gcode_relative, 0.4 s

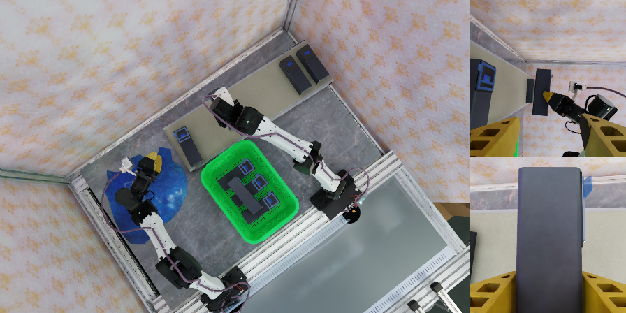R 512 -160 203, 50 -9 -86, -16 -99 0, 47. L 545 147 224, 39 -92 -5, 3 -3 100, 51. Camera 241 35 1424, 10 -9 -99, -66 -75 0

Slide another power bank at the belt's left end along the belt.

T1 G91 G1 X0.3 Y2.2 Z-42.3 A-0.4 B0.5 C0.8 S0.7
T2 G91 G1 X0.0 Y0.0 Z0.0 A0.0 B0.0 C0.0 S52.0
